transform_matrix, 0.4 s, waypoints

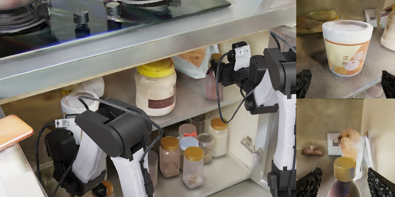R 466 -311 149, 100 1 8, 1 -100 0, 64. L 424 204 77, 88 -47 -12, -47 -88 2, 94. Camera -601 515 861, 75 -39 -54, -48 -88 -2
right matrix: -0.081 0.006 0.997 0.466 -0.001 -1.000 0.006 -0.311 0.997 0.000 0.081 0.149; gripper: 0.064
left matrix: 0.110 -0.467 0.877 0.424 -0.039 -0.884 -0.466 0.204 0.993 0.017 -0.116 0.077; gripper: 0.094

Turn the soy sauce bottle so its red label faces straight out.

right matrix: -0.060 0.008 0.998 0.484 -0.007 -1.000 0.008 -0.313 0.998 -0.006 0.060 0.142; gripper: 0.063
left matrix: 0.110 -0.467 0.877 0.424 -0.040 -0.884 -0.466 0.204 0.993 0.016 -0.115 0.077
